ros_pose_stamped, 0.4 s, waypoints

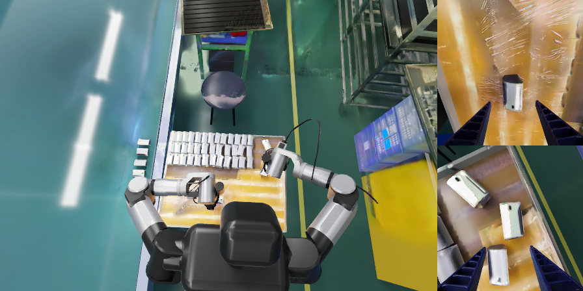R 432 -221 78, 34 -16 -93, -41 -91 0, 63. L 232 93 82, -1 0 -100, 100 0 -1, 64. Camera 68 48 1319, 34 2 -94, 4 -100 -1
right_pose: {position: {x: 0.4324, y: -0.2206, z: 0.0779}, orientation: {x: 0.960, y: -0.208, z: 0.184, w: 0.042}}
right_gripper: {position: 0.0627}
left_pose: {position: {x: 0.2316, y: 0.0934, z: 0.0817}, orientation: {x: -0.708, y: -0.707, z: 0.004, w: 0.001}}
left_gripper: {position: 0.0638}

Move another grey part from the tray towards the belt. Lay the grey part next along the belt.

right_pose: {position: {x: 0.4383, y: -0.2272, z: 0.0738}, orientation: {x: 0.963, y: -0.189, z: 0.190, w: 0.040}}
right_gripper: {position: 0.0635}
left_pose: {position: {x: 0.2315, y: 0.0851, z: 0.0783}, orientation: {x: -0.708, y: -0.706, z: 0.003, w: 0.002}}
left_gripper: {position: 0.0640}
